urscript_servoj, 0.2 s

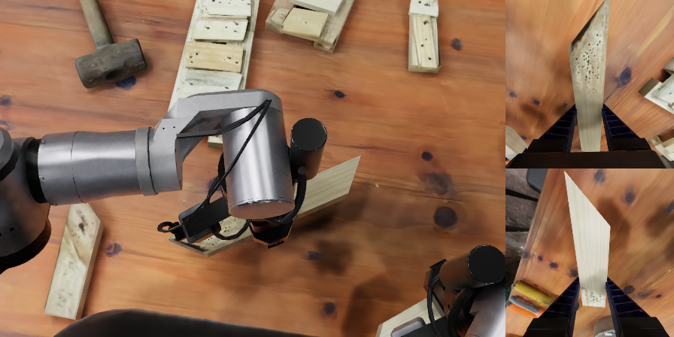R joints -39 -82 60 -132 -59 71 -149, 238 -292 63, 0 0 -100, 82 58 0, 45. L joints -70 23 -65 -87 63 88 -107, 338 -21 68, 0 0 -100, 86 51 0, 46. Camera 141 -32 863, 32 4 -95, 13 -99 0
servoj([-0.6872, -1.4386, 1.0540, -2.3038, -1.0234, 1.2335, -2.6084]) # right
rq_move(144) # right
servoj([-1.2253, 0.4065, -1.1277, -1.5237, 1.0982, 1.5278, -1.8693]) # left
rq_move(143) # left

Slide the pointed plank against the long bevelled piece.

rq_move(255) # right
servoj([-1.2225, 0.4102, -1.1244, -1.5298, 1.0982, 1.5290, -1.8669]) # left
rq_move(255) # left
